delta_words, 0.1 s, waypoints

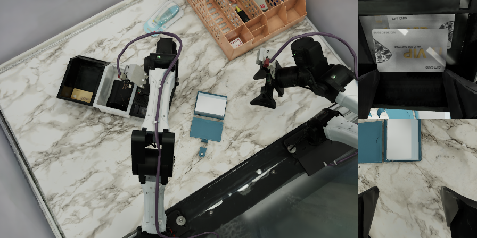R 238 933 344, -82 57 8, 19 14 97, 86. L -53 1004 331, -27 96 0, 28 8 96, 84. Camera 1062, 0 97 25, 100 0 0

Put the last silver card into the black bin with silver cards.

R right 1 down 3 near 1 tipnear 1 tipright 1 open 1 L left 10 down 12 away 13 tipaway 4 ccw 2 tipleft 1 close 6
